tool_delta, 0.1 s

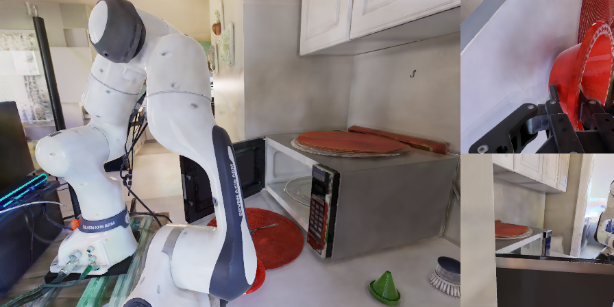R -10 496 463, 32 60 73, 28 -80 53, 20. Camera 526, -1 27 96, 100 2 0

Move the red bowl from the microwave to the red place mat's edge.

R494501498499496498509
